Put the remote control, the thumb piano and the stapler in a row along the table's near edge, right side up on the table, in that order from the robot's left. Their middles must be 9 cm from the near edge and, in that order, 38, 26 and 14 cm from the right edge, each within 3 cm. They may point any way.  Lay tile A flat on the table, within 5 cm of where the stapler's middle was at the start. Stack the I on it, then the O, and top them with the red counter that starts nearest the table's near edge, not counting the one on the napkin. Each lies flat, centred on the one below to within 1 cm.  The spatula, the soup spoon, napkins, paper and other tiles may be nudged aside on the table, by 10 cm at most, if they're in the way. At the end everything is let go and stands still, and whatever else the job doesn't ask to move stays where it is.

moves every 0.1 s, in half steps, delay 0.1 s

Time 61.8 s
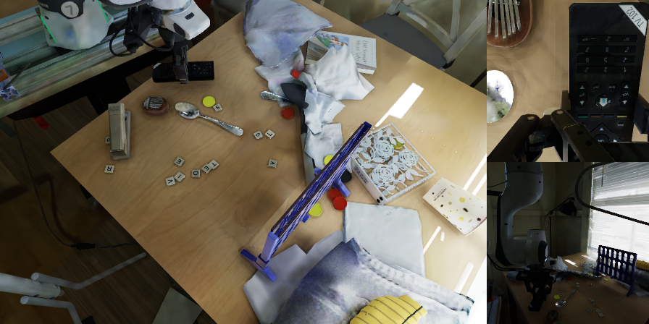C563 R463664400499600498493501600055e417500407

R523530502
R522528500502502498490
R522526498
R522524498
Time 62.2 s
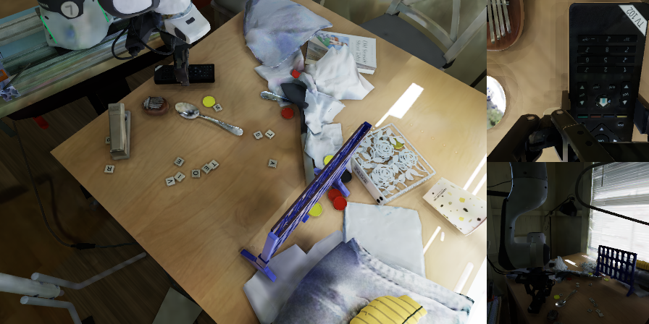C563 R463667401499600499495501600055e420502404

R520520496
R520516496
R520512496
R518510497
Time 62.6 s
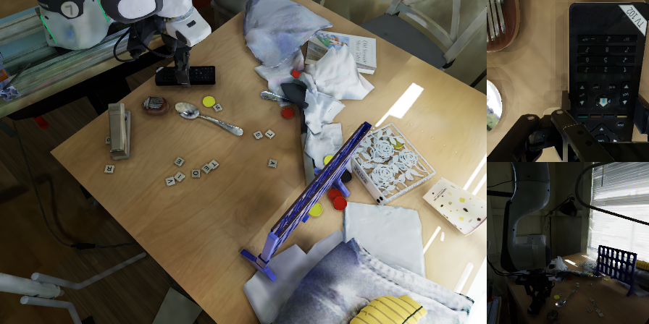C563 R464669401499600499496501600055e422503403

R517508495
R517508495
R515508495
R510506498
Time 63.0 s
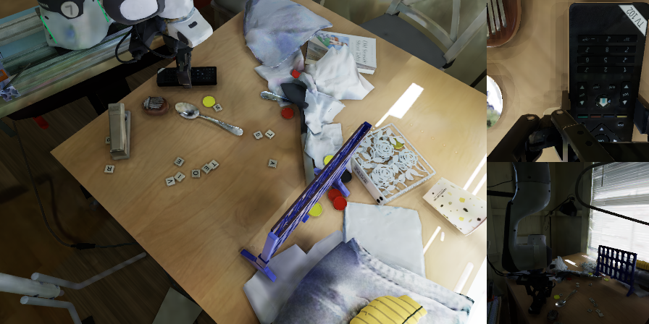C563 R465669401500600499495501600055e423504403

R506504501
hold
hold
hold
R498504502500500502526
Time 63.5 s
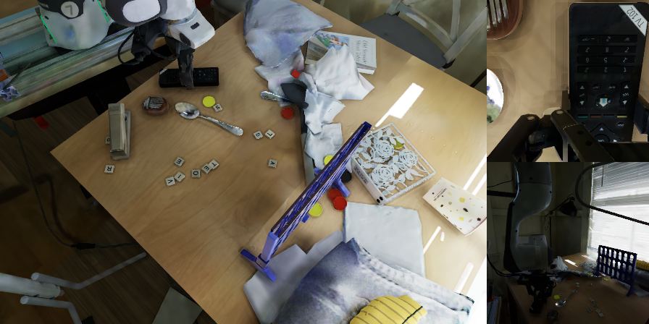C563 R466669400501600499495501600055e423504402

R498504502500500502526
R498504502500500502526
R498502500500500502519
R498500500500500500510
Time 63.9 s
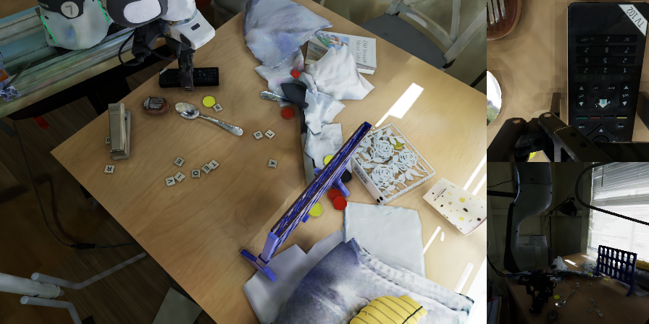C563 R466670401500600500494500600080e424505402

R498496498
R498496498
R498496498
R498496498
R498496498
R498496498
R498496498
R498496498
R498496498
R498496498
R498496498
R496496499
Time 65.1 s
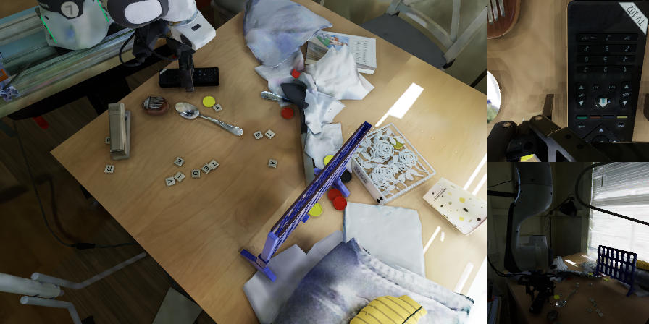C563 R466670401500600499495501600081e424505402

R496498501
hold
hold
hold
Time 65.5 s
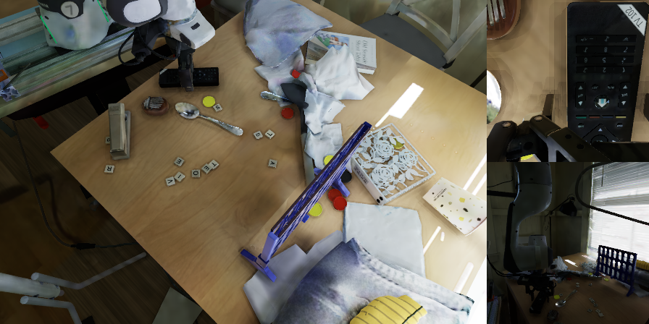C563 R466670401500600499495501600081e423504402

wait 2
R500472498
R500442498
R519418472500504502500
R530402444496504503500
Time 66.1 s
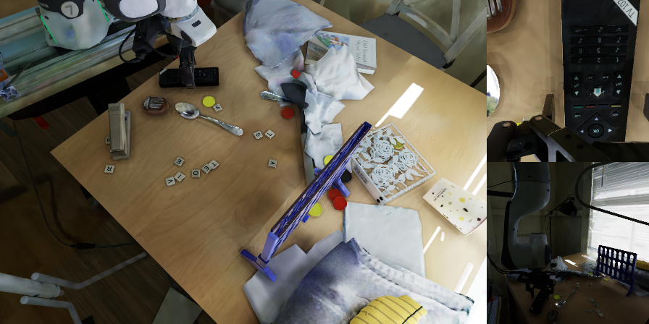C563 R469665401502600502497498600081e419501405

R539420424494504503500
R546444418496504503500
R553466421499504504500
R549486446
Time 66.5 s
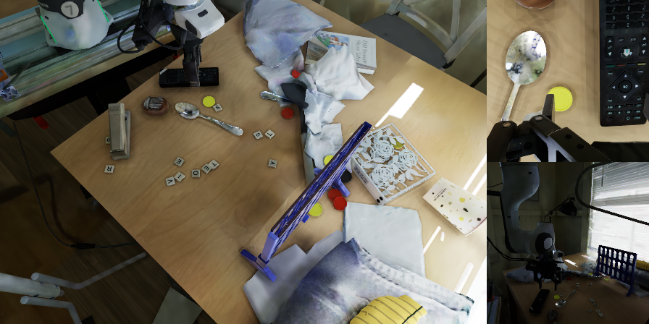C563 R474654389501600497502503600081e412497411

R560496450506504501500
R568504449508504501500
R576508439508506501500
R564510452508504501500
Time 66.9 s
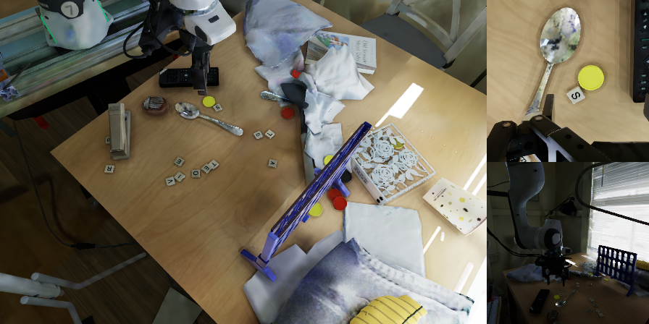C563 R480652380500600496506504600081e412498408

R568514451508504501462
R572516448508504501462
R581516440506506501464
R571516452506504501474
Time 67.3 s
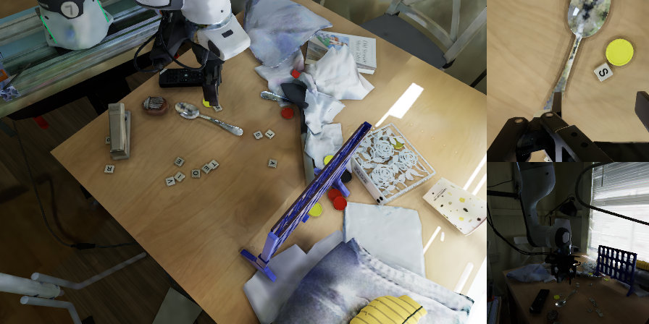C563 R488651371501600497509503600059e414501401

R572518450507506503484
R574518448507508503494
R580518438507508503500
R569518453506506501500
